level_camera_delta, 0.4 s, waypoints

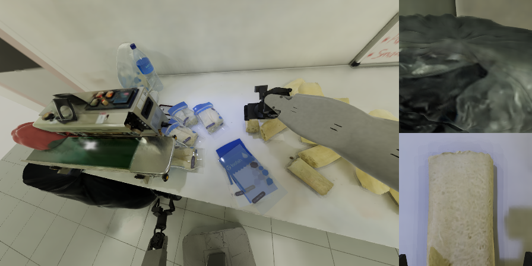R 184 469 335, 4 88 47, 100 -1 -8, 75. L -399 834 -30, -15 37 92, 99 4 15, 89. Base. Camera 554, -16 86 48, 98 19 0

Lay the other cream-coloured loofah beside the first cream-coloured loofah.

R500505503500500499501 L500500500500500500500 B500500500
